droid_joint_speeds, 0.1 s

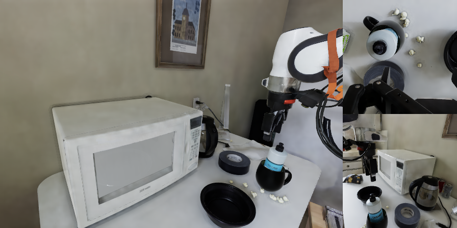R joints -17 -38 -13 -161 -16 126 -6, 286 -187 266, -1 -10 -100, 24 97 -10, 88. Camera 260 464 496, 57 -77 -29, -79 -61 4

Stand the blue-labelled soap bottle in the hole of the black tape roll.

[-0.10, 0.03, -0.11, -0.02, -0.09, 0.10, -0.12, 0.00]
